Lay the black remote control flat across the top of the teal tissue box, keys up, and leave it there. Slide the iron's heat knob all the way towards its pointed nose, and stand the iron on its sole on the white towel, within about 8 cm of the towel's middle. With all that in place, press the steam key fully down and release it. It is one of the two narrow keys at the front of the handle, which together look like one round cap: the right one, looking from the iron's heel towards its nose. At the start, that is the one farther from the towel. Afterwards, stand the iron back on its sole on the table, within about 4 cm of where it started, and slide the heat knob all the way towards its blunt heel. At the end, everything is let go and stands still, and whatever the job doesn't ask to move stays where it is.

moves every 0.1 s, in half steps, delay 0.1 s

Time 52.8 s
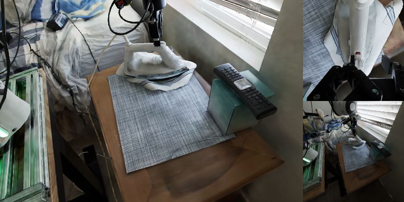C547 R493596409499600500515500599057e445449344

R468498479
R480506485
R494508489
R502508494
R506508502
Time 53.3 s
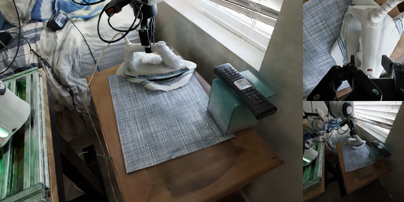C547 R487601406498600500516500599057e444449344

R508506506
R510504507
R512502507
R514502508
R516498509
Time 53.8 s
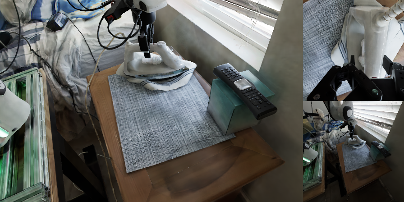C547 R486605405498600500516500599057e446451345

R518492510
R519486511
R522484510
R522482510
R518484508
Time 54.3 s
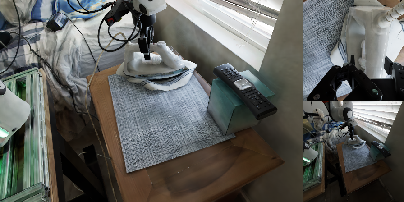C547 R487605406499600500516500599057e447451346

R511486505
R504490500
R500492496
R498494495
R498494495
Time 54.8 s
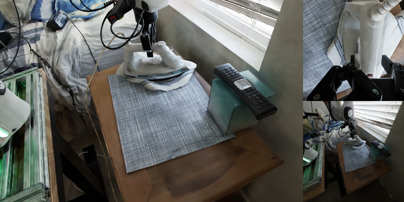C547 R489604407500600501516499599057e446451346

R496496494
R496496494
R494498493
R493500495
R494500498
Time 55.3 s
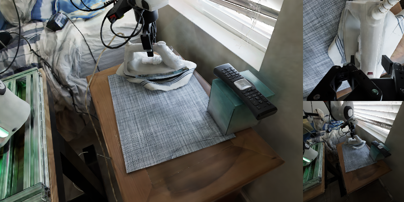C547 R489604407500600500516500599057e446451346

R496500498
hold
hold
hold
R500500500500500500460
R500500500500500500460
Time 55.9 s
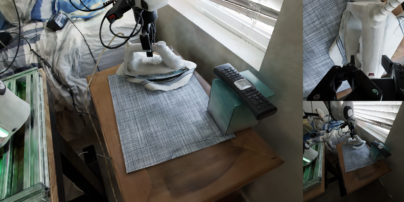C547 R488604406500600500516500599055e446451346

R500500500500500500460
R500500500500500500460
R500500500500500500463
R500500500500500500465
R500500500500500500465
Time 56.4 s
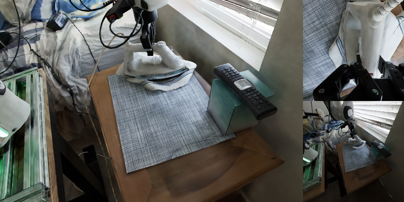C547 R488604406500600500516500599035e446450346

R500500500500500500465
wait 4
R500462500
R500422500
R501388483
R505362467503496499490
R511380435502492496490
